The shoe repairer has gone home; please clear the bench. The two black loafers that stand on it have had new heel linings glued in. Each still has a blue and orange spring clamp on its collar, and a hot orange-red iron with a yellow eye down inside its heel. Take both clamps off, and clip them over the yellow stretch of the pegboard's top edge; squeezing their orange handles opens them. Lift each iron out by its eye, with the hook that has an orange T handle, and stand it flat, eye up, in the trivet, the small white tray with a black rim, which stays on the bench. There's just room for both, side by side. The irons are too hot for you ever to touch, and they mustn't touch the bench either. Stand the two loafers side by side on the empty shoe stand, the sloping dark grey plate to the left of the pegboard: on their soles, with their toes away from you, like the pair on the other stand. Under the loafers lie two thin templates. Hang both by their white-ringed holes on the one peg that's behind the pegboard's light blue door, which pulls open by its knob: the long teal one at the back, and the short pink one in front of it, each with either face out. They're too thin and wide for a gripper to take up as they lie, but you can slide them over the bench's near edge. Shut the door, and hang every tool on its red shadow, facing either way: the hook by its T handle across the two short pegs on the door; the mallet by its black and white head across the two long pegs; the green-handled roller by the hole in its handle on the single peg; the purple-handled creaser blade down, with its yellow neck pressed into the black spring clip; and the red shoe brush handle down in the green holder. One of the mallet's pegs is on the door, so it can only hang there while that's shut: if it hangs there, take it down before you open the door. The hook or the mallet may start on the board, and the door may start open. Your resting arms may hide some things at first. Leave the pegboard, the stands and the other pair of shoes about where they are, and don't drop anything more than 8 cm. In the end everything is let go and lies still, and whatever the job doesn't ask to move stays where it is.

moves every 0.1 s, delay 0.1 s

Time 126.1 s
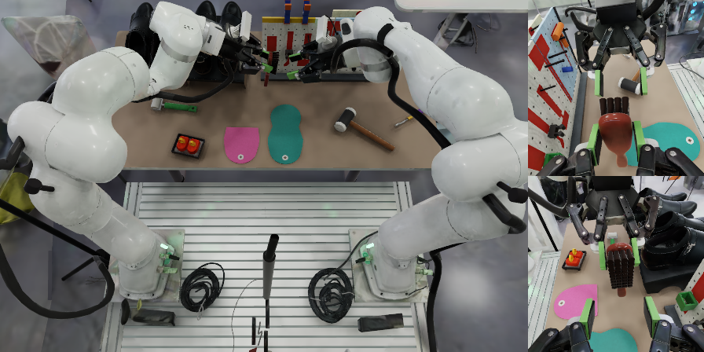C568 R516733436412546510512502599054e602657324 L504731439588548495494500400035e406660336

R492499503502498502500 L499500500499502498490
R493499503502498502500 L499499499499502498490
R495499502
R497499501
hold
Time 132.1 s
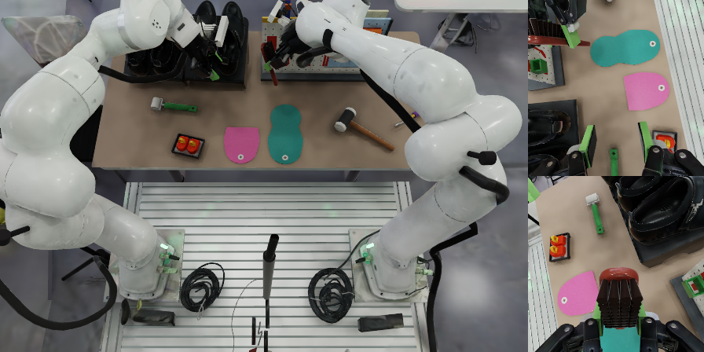C568 R502739445442581505538522590031e591660338 L462726427540592496489501401048e394658317

R502500508495512485490 L470518498503500518500
R502499509496512486490 L472521501502500517500
R501500506498508491490 L482516502501499511500
R501500504500507493490 L485518505501500509500
R502500505500509492490 L483523508502500510500
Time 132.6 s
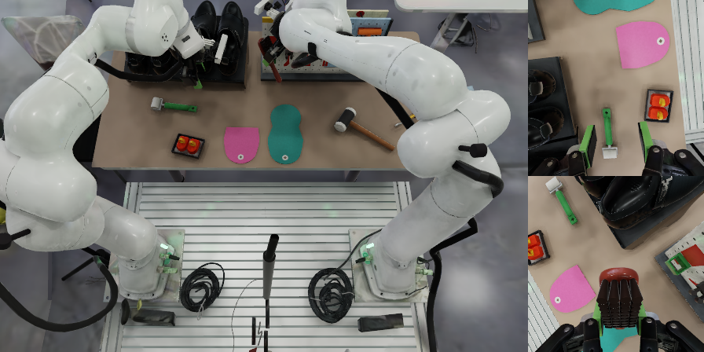C568 R503739448460591509557517580031e588661340 L450734427515599498488500401048e396658317

R501499507501510491490 L479529510502500512500
R500500507502510492490 L483529510502500512500
R502500507503510492490 L482528510502500512500
R502499506503510492490 L482529511502500511500
R500499504502507495490 L489518507502500506500
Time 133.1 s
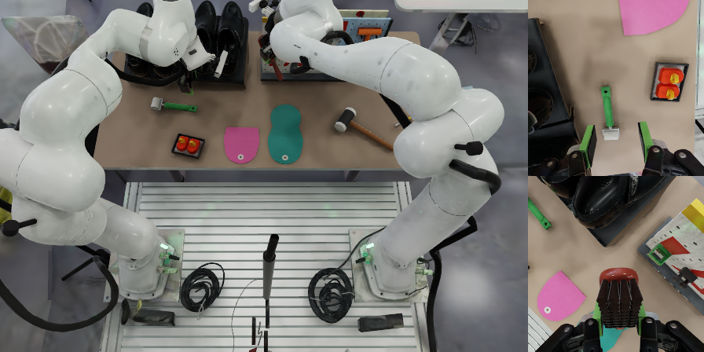C568 R503738451476595519572505569031e586662341 L440750431494600501488500401048e399658322

R502500505502507496490 L489517507502500507500
R503500506504509495490 L484521508502500510500
R501500507506510494490 L480532510501500512500
R499501504504506496490 L490520509501500506500
R502500506504507497490 L489516508502500507500
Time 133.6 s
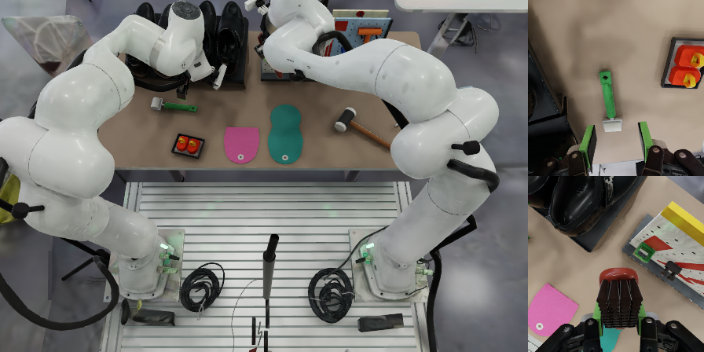C568 R503739453487595527581495559031e585662341 L433762435479598502487500401048e402659329

R503499508505509497490 L485519508502500510500
R501499507507510496490 L481532509501500512500
R500500504505506497490 L491521508501500506500
R502499505506506498490 L488516508502500507500
R502499506507508499490 L485517508502500509500
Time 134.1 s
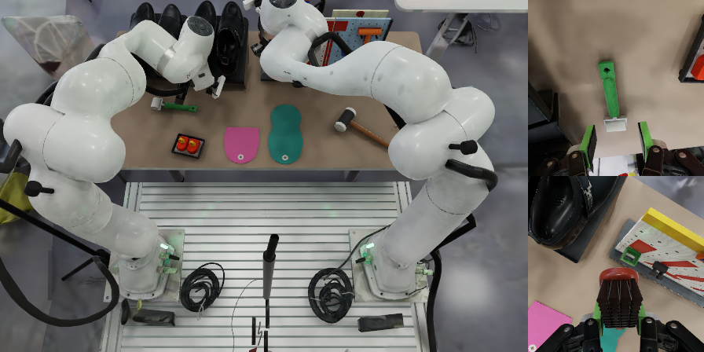C568 R504738456495593537588486546031e583663341 L426771439465594504487500401048e405661337

R501500505508509499490 L484527509502500510500
R501500503506506499490 L490522509501500507500
R503499506509508500490 L494505504501500503500
R503499509513512501490 L499497501
R502499509517512502490 L500498500
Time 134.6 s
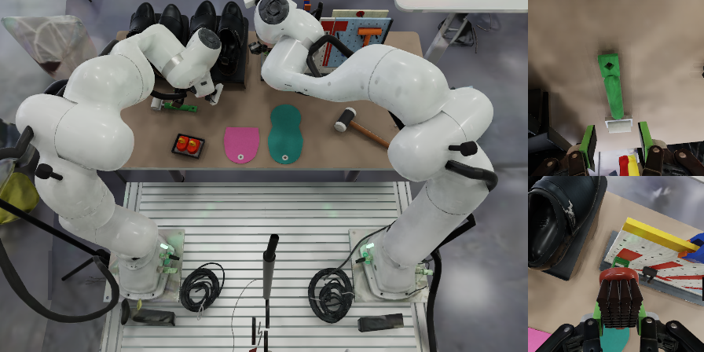C568 R504738460503586552594480528031e583662341 L421779441455589506487500401048e407662342

R502499509517510504490
R504498510517509506490
R504499509516509507490
R501499505510505504490
R501498504509503504490
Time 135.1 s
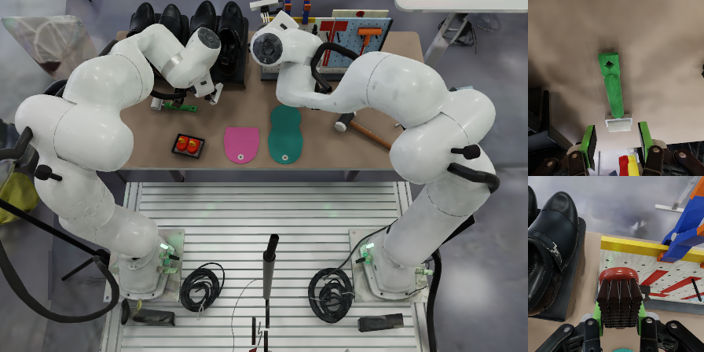C568 R505737464505569572598484508031e583662340 L421779441455589506487500401048e407662342

R502497507511504506490
R503499506511503506490
R502501505511503507490
R501497507512503509490
R501499505511502507490
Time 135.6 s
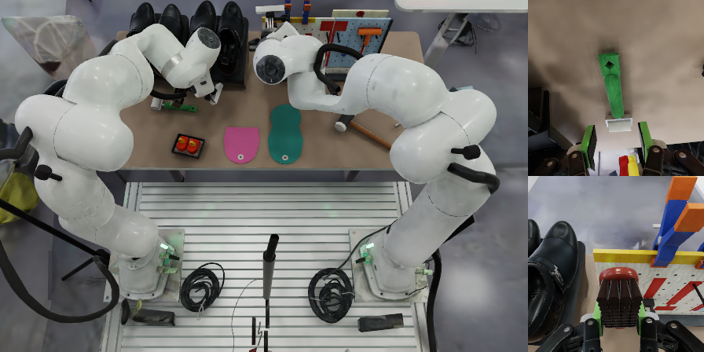C568 R505736468502555584600496500031e584662339 L421779441455589506487500401048e407662342

R501500502505500503490
hold
hold
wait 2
R501503506
R501507512
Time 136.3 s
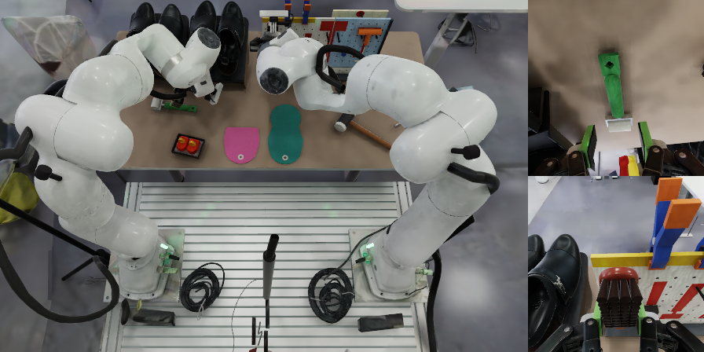C568 R505736469501551586600499499031e583662340 L421779441455589506487500401048e407662342

R500511516499501500490
R498512516
R498512508
R499514503
R501515501
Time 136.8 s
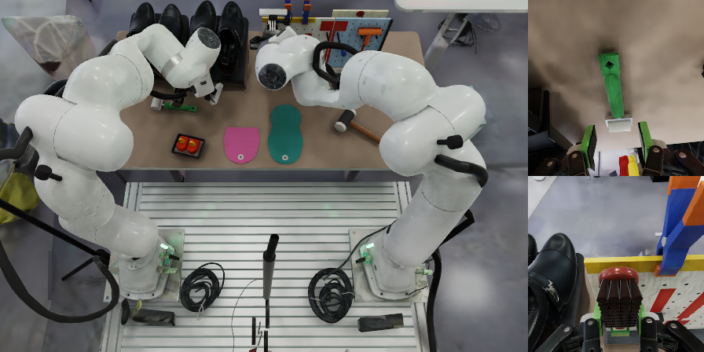C568 R505742474502552585600499498031e580665345 L421779441455589506487500401048e407662342

R500516501
R500520501
R500523500
R500523500
R500518500
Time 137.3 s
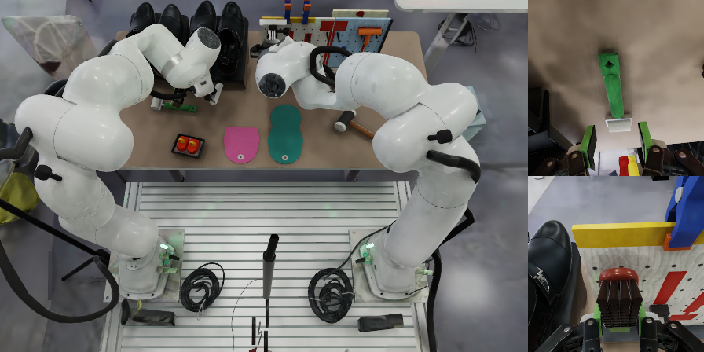C568 R505752474502552585600499498031e577666347 L421779441455589506487500401048e407662342

R499514501
R500508501
R500507501
R500507501
R499509501
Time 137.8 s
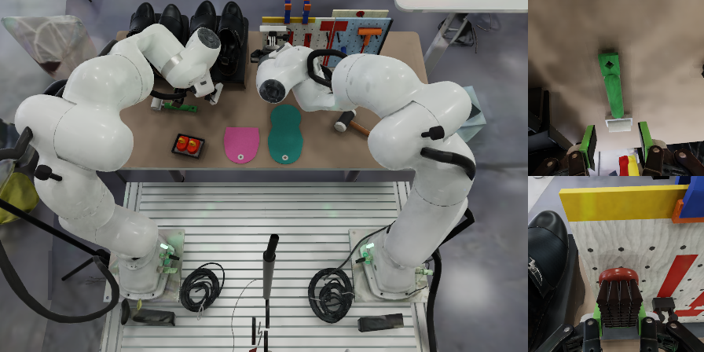C568 R505757474502552585600499498031e576668349 L421779441455589506487500401048e407662342

R499509501
R499507501
R500508500
R500506500
R500503501
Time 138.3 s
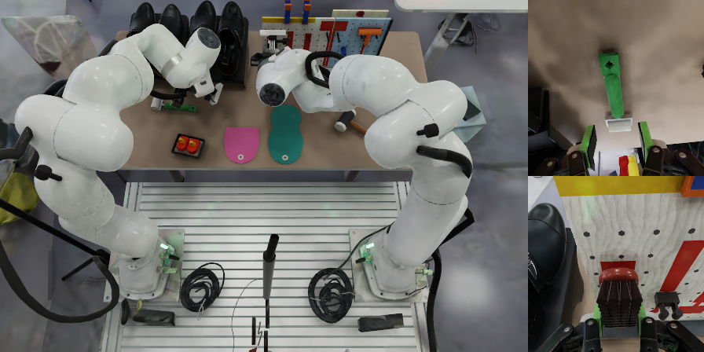C568 R505761474502552585600499498031e575669350 L421779441455589506487500401048e407662342

hold
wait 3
L498509500
L496519501
L495524502
L496520504
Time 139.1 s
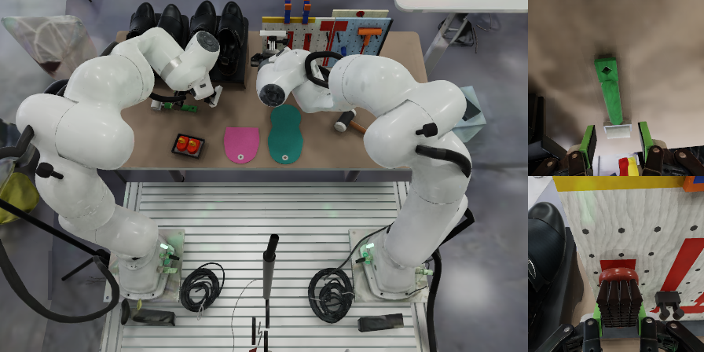C568 R505761474502552585600499499031e574669350 L420785441456590505487499401048e407663343

L497513503
L498507502
L498507501
L498507502
L498509502501499501500
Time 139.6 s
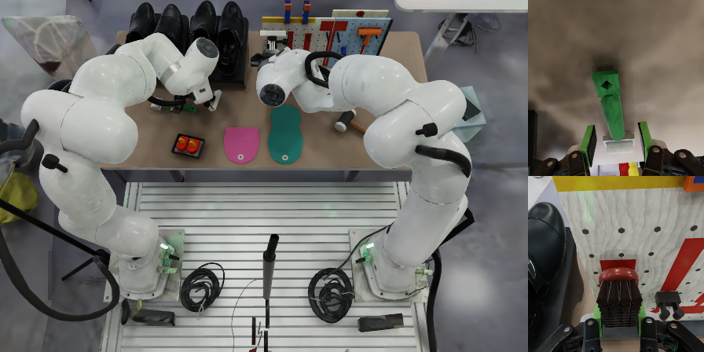C568 R505761474502552585600499499031e574669350 L419789441456589505487499401048e408664347

L498509502
L499508502
L499507502
L498505502
L499503502
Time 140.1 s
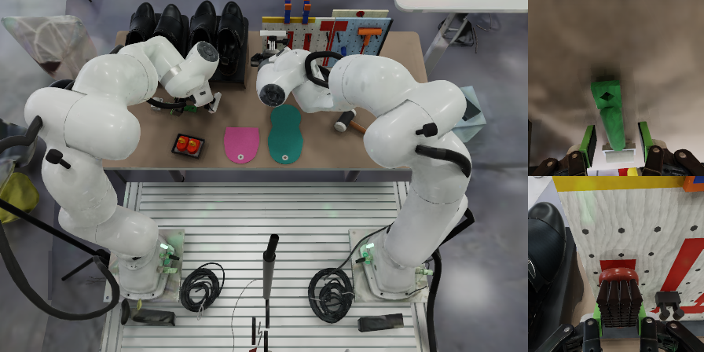C568 R505761474502552585600499499031e574669350 L418793441455589505488500401048e409665349

hold
hold
hold
R500500499500500500514 L500500501500500500460
R500500499500500500513 L500500501500500500460
R500500499500500500513 L500500501500500500460
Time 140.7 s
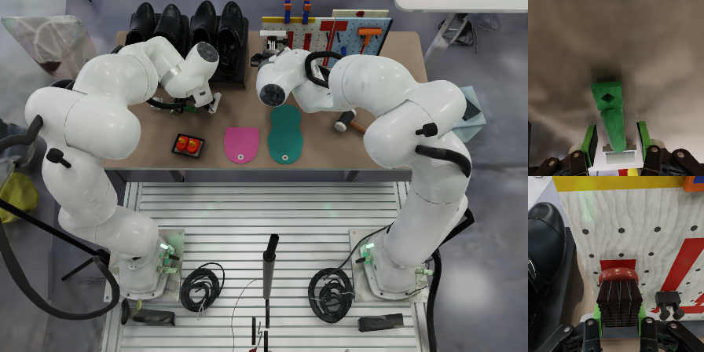C568 R505761474502552585600499499032e575669350 L418793442455589506488500401036e409665349

R500500499500500500513 L500501500500500500464
R500492487500500500506 L500500500500500500473
R499484474 L500500500500500500480
R501484475 L500500500500500500480
R507487475498501500500 L502485500500500500480
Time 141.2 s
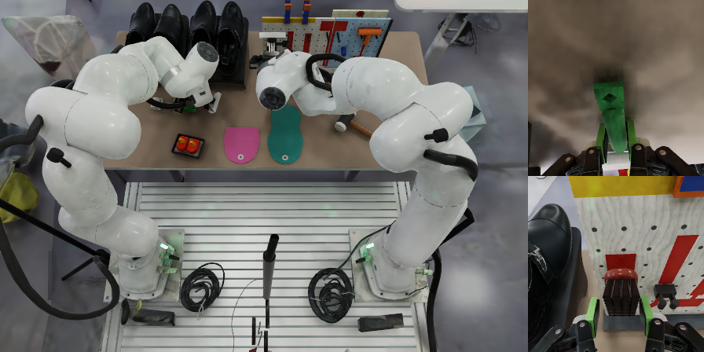C568 R504756467501551586600500499044e578666346 L418793442455589506488500401020e409665348

R511491475497502501500 L503470499501499500490
R509490477497501502500 L502471498
R519497485495503504500 L509479496503497498490
R530508493491504506500 L517486496505494495490
R538509493490504507500 L522478495507494495490
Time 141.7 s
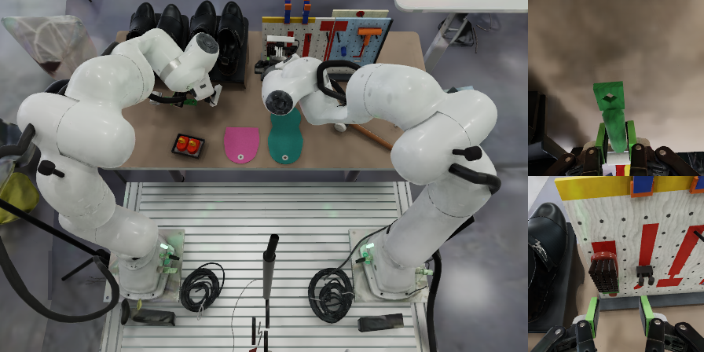C568 R513755459502559581600505494044e585661338 L422782442458590508493506400020e407662343

R522501493494502504500 L511483494504497497490
R520504493494502504500 L512490494504495497490
R525508493491504506500 L518493496506493495490
R538508492489504508500 L526486496509493495490
R523502494494502505500 L515490495505495497490
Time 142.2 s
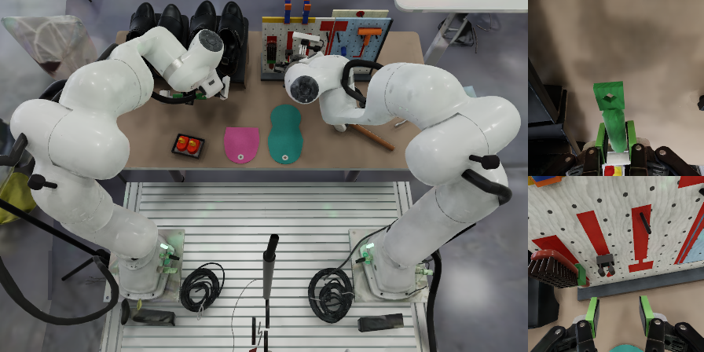C568 R528757457499570572598515486044e592659335 L432774440463592515504518402020e406661337

R519504493494502504500 L512492495505495497490
R524508493492504506500 L516491497507493495490
R537508492490504508500 L526485495509493494490
R523502494494501505500 L515491494504496497490
R519504493493502504500 L512492497504495497490
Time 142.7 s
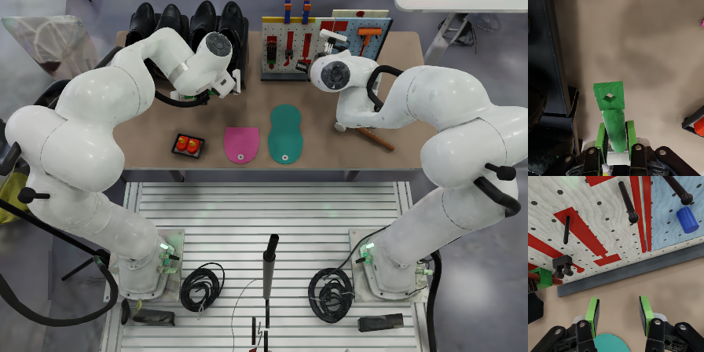C568 R541760454496578563595522479044e599658331 L442769438468592522515528405020e406659332

R524506493491504506500 L517491497507493496490
R537508491490504508500 L526485495509493495490
R521503493494501506500 L514490494505496497490
R517505493494502504500 L511492497505495497490
R523506493491504506500 L516491498507493495490
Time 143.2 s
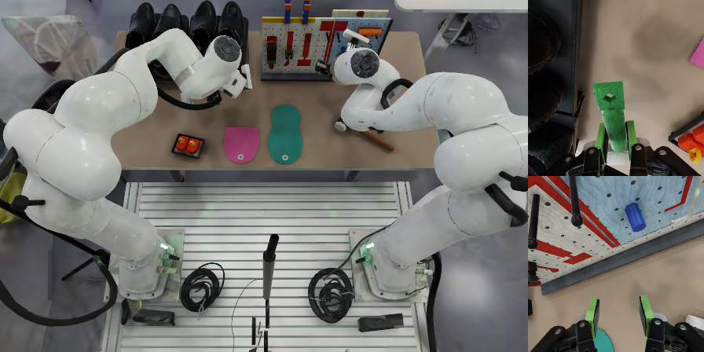C568 R553763451492584553591528470044e605657327 L449765437472592528528536411020e405659328

R537507492489504507500 L526486495509493495490
R521503493494501505500 L513490496505496498490
R517504493494502504500 L511492499505495497490
R523508493491504505500 L517492501506493495490
R537508492489505507500 L526488498508493494490
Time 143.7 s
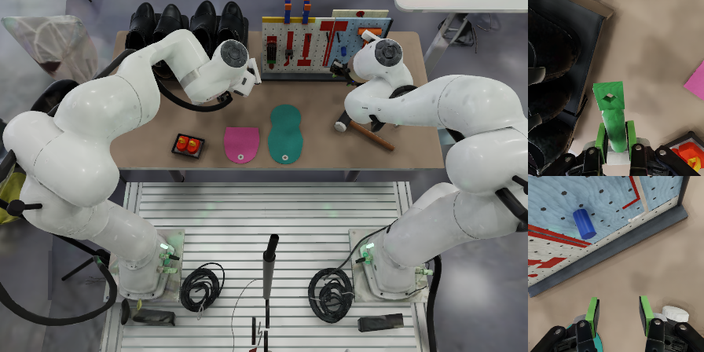C568 R568766449488590541586530459044e610657325 L460760436477590537541543420020e406659326

R520502494493502505500 L515493498505495497490
R517504494493502504500 L512494501505495497490
R523507493491504505500 L517493502507493494490
R536507493489505505500 L526491501508493493490
R520503496494502504500 L515495499505496497490
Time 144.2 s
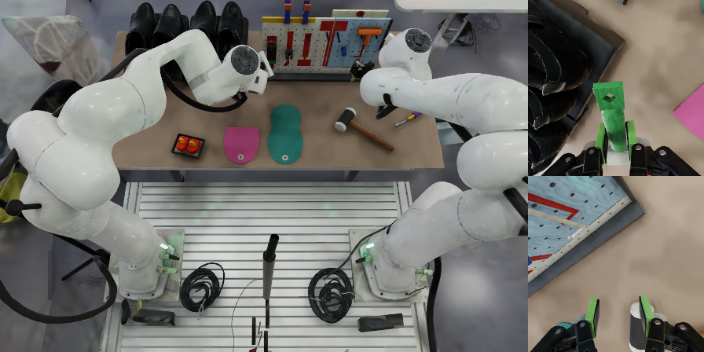C568 R583769446483595528579530447044e615658325 L471756436481587545555547431020e407659326

R516503495493502503500 L513496503505496497490
R523507493491505504500 L518495505506494494490
R536507493488506505500 L526494504507493492490
R520503497494502504500 L515497502504495496490
R518504497493502503500 L514497504505496496490
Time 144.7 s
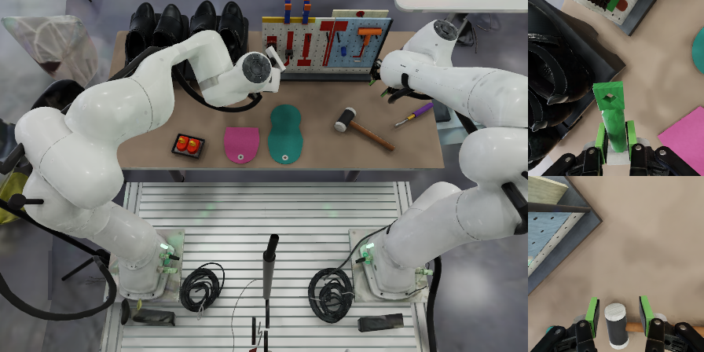C568 R596771443478596516574527438044e615658327 L480754437484585551565548441020e409659328

R523507494491505503500 L519497506506494493490
R536507494488506504500 L527496507508493492490
R519502497493502503500 L515499504504496496490
R517504497493502503500 L514498506504496496490
R523507495491505504500 L517497507505494493490
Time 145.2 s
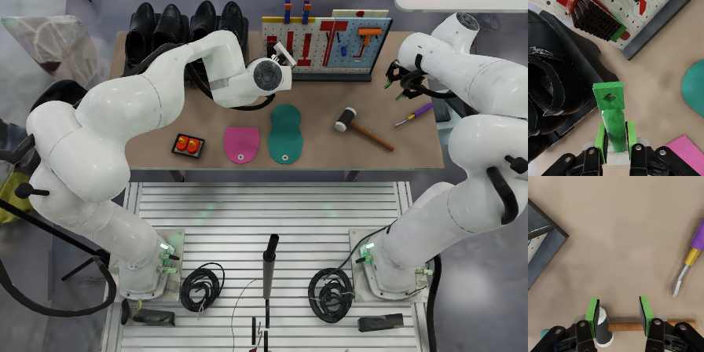C568 R607773441475597503568520429044e611659333 L488753439488581557575545452020e412660332

R537507493489506504500 L526498509507494491490
R519502498494502503500 L516501505504496495490
R515503498493502503500 L514500507504496495490
R524506495491505504500 L519498510506494493490
R537507494489506504500 L527500511507494491490
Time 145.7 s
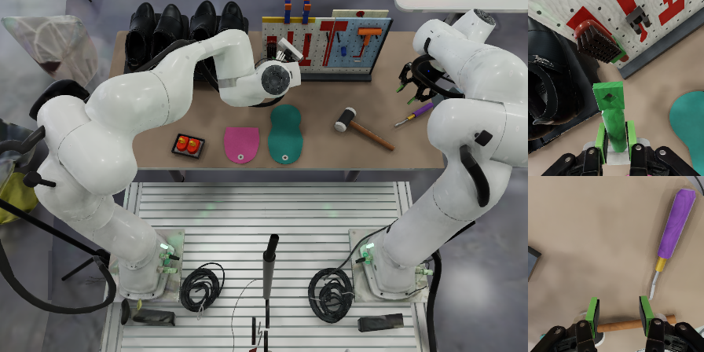C568 R623777438470595490560510421044e604661343 L499752443493576564585538464020e415662336

R518503499494502503500 L516502506504497495490
R515502498494502503500e487513527 L513499508504497495490
R523503496491505504500 L518498510506494492490
R537506494489506505500 L526501512507494490490
R520504499494502504500 L516503507504497495490
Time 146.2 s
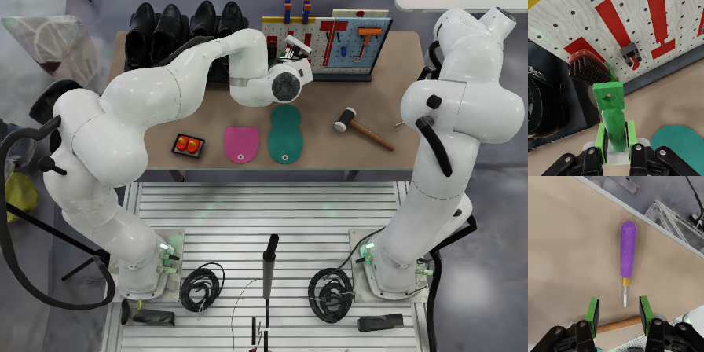C568 R638780435464590477552500415044e597668358 L510754448497571570592529475020e420665342

R502499503 L517500510505496494490
R493496503 L525498513507492489490
R498498500 L526501511507494491490
L522503511506495493490
L520497512506494491490
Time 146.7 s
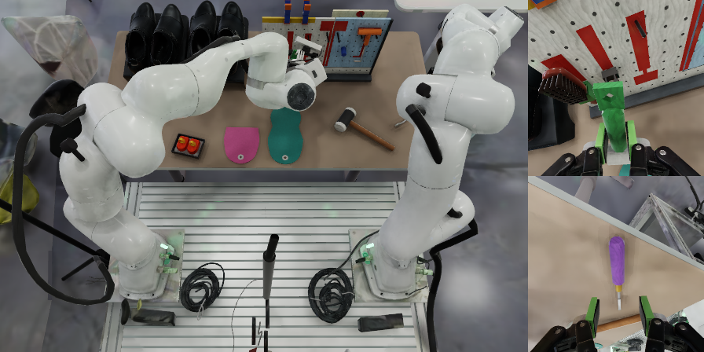C568 R638780435462589476553499415044e597672364 L520755452499564577597518486020e427669348

L524498512506495491490
L514502506504497496490
L509499506504497496490
L509497506503496495490
L512499506503497496490
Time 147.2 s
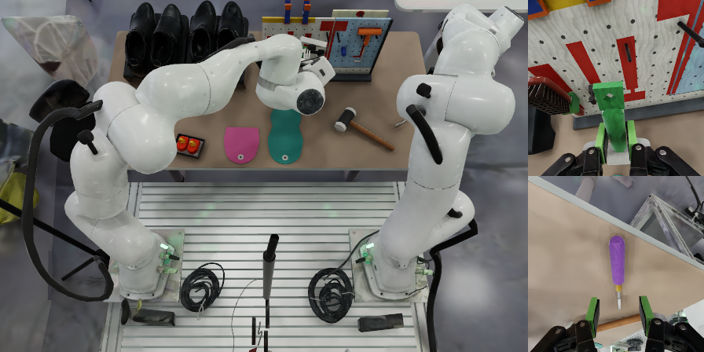C568 R638779435462589476553500415044e597671364 L528755456501558581600507494020e431673352

L510501505503498497490
L507498505503498497490
L506498504502498497490
L506499504502498498490
L506499504502498498490
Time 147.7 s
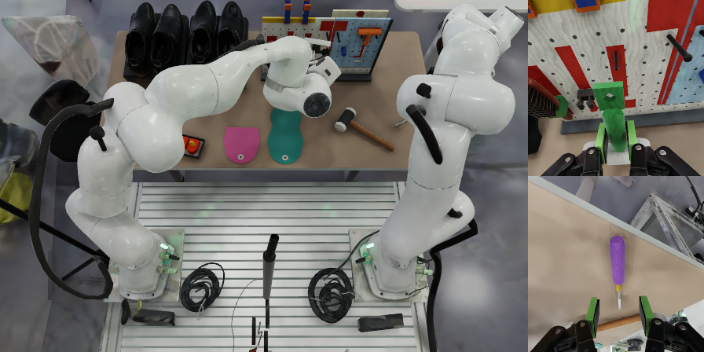C568 R638779435462589476553500415044e597671364 L532756458501555583600502497020e435676353

L505499503502498498490
L503498502
L501498502
L500498502
hold
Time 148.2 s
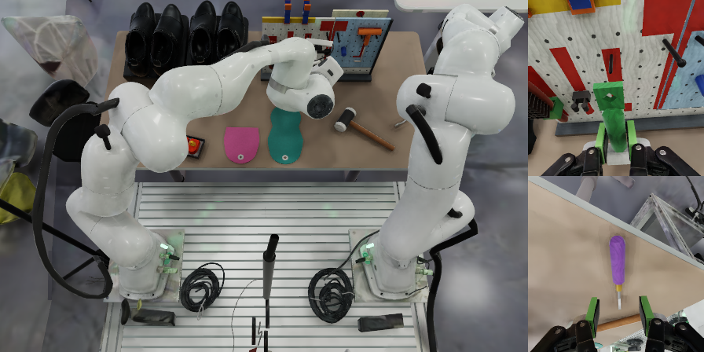C568 R638779436462589476553500415044e597671364 L534756459501554584600500499020e436677355

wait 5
L500501507
L500503515
L500504519
L501504517500501499490
L502501508
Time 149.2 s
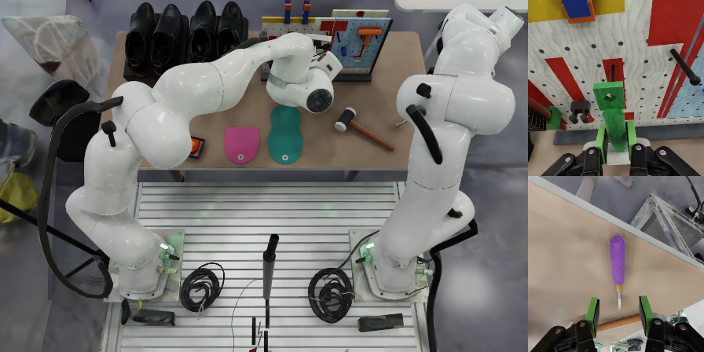C568 R638779436462589476553500415044e597671364 L533757466500554584600500499020e437680357

L502501506
L501502508
L500503510
L500502506
L501500504
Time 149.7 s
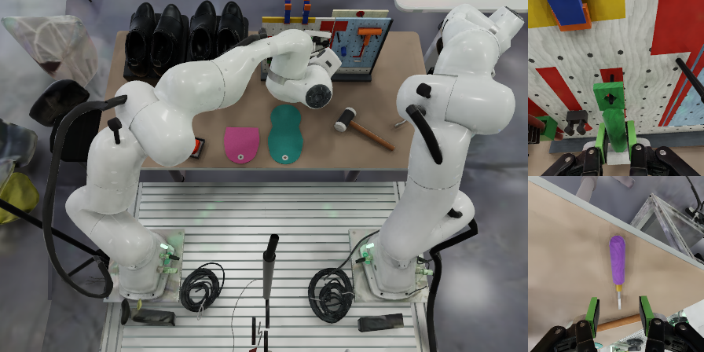C568 R638779436462589476553500415044e597671364 L533758469501554584600500499020e438682359

L501500505
L501502507
L500502507
L500501504
hold
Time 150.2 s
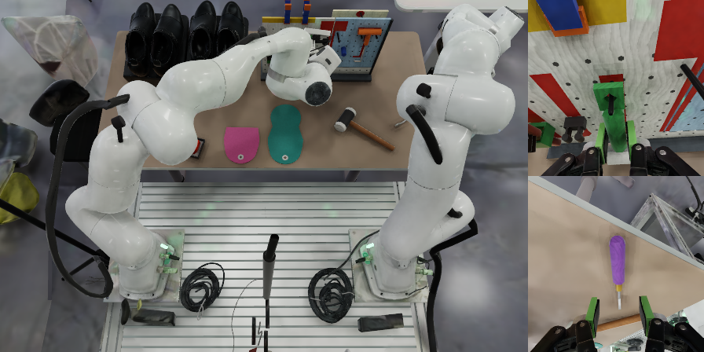C568 R638779436462589476553500415044e597672364 L534759471501554584600500499020e438683360

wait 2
R498510499
R497520498
R498517499
R499514500
R498511500
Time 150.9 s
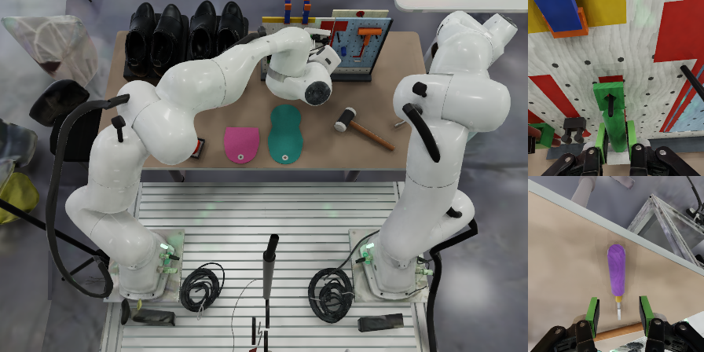C568 R637785435462590476553500415044e596673366 L534759471501554584600500499020e438683360

R498515499
R499511500
R500507501
R500506500
R499509500
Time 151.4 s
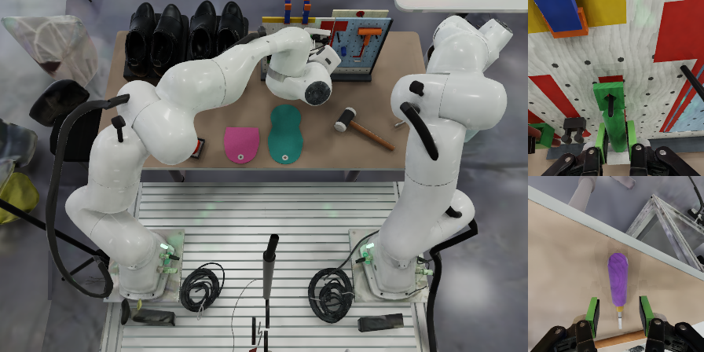C568 R636790434462589476553500415044e595674367 L534759471501554584600500499020e438683360

R499509500
R499508500
R500508500
R500506500
R500504501
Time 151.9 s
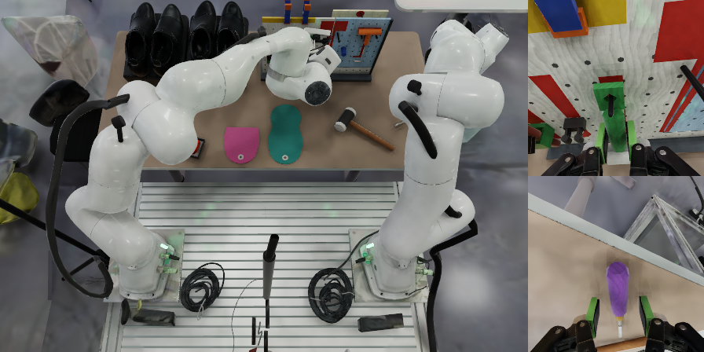C568 R636794434462590476553500415044e595675368 L534759471501554584600500499020e438683360

hold
hold
hold
R501500500500500500460 L500500500500500500520
R501500500500500500460 L500500500500500500520
R501500500500500500460 L500500500500500500520
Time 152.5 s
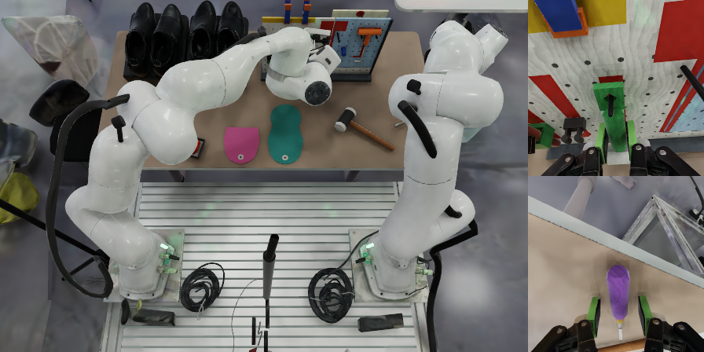C568 R636794434462590476553500415033e595675369 L534759471501554584600500499027e438682360

R500500500500499500467 L500500499500500500513
R500500500500500500476 L500492486500500500505
R500500500499500500481 L500484474
R500500500499500500481 L499485476
R499487500500499500481 L487489483498500501500
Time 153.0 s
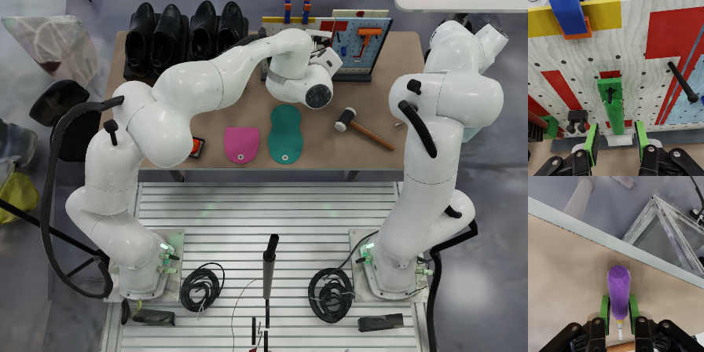C568 R636794434462589476553500415019e595675368 L534753464501553585600500498040e435678356

R498475500 L477493486495501501500
R497471499 L475488484494501500500
R489475497504499499490 L474486485494501501500
R483481497506497497490 L471494489493501502500
R475478497508496497490 L466495491492501501500
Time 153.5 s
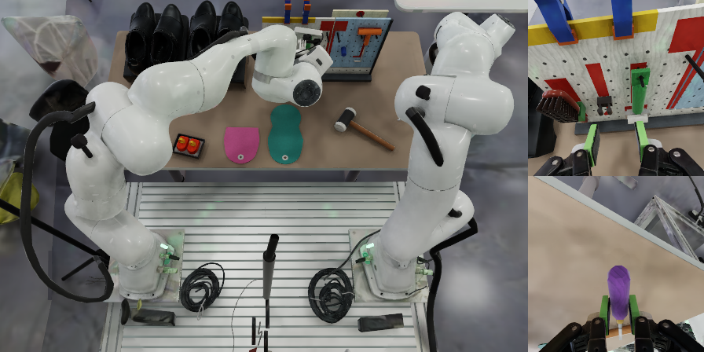C568 R632783435464591480556503417019e597669359 L522748458501561579600502497040e427670348

R486484497505498498490 L478493493495501500500
R486489496506498498490 L480494491495501500500
R479490496508495497490 L476496490493501501500
R466485497511495497490 L464491490491501501500
R481489496507498498490 L476491493495501500500
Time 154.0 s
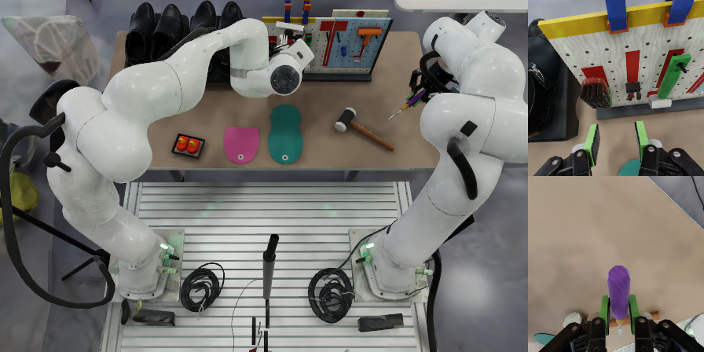C568 R620774434470595491562512423019e607661339 L507744454502569572600502495040e418664341

R485491496507497498490 L480496491495501500500
R479490498508495496490 L477497490493501501500
R466485499511495496490 L465489490492501501500
R483491495507498499490e514501474 L477490493495501500500
R485493496506497498490e506501481 L480497491495501500500
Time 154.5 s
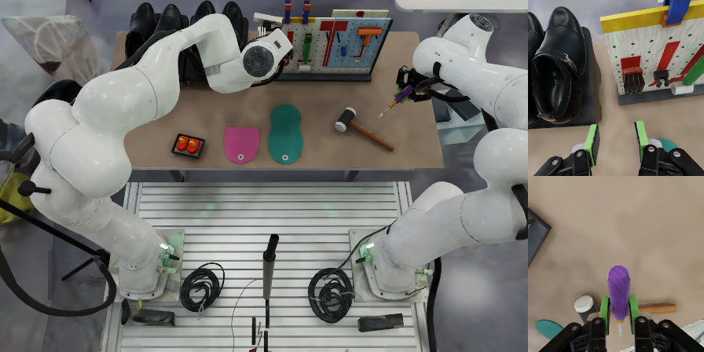C568 R610768433473596503567521429019e623660320 L494739449503576565600502493040e410660331

R478490499508495497490 L476497491493501501500
R467484498511495496490 L465489490492501501500
R483491495507498498490 L478490492495501500500
R485493497506497498490 L481496491495501500500
R478491501508495497490 L475497491493502501500
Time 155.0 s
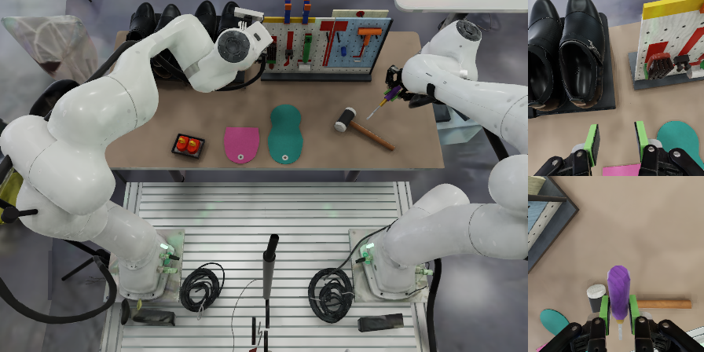C568 R601763432478596514574526437019e627661311 L483736446503582558600503491040e403658322

R469486499511495496490 L464490489492502501500
R482492496507498498490 L478491491495501500500
R484494499506498498490 L483497491495501500500
R478492503508496496490 L477498491494501501500
R468490503510495495490 L464492490493501501500
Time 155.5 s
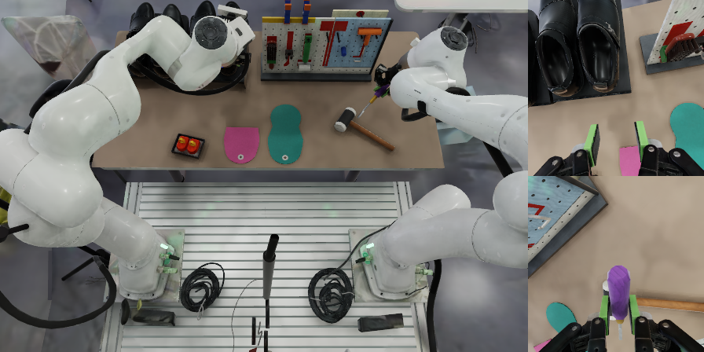C568 R588757433482594527580531448019e627661306 L468733442502587548599503489040e398658316

R482496499506497497490 L477493491496501500500
R486496502506497497490 L482498491496501500500
R479494505508496496490 L476500492495501500500
R468493506510496495490 L464495489494501500500
R482498503506498497490 L477494491496501500500
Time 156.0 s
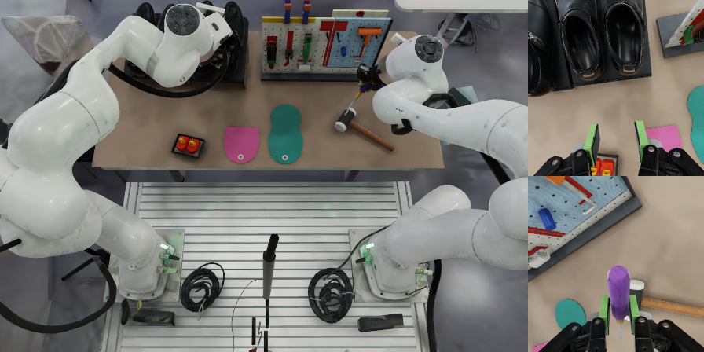C568 R575754435486591540586531459019e624660305 L452730437502591541599503488040e392658309

R485499506507498496490 L481499491497501500500
R480497508508496495490 L477501492496501500500
R469498510510496494490 L464498490495501500500
R482500507506498496490e481495506 L477496492497501500500
R485499509506498496490 L481500492497501500500
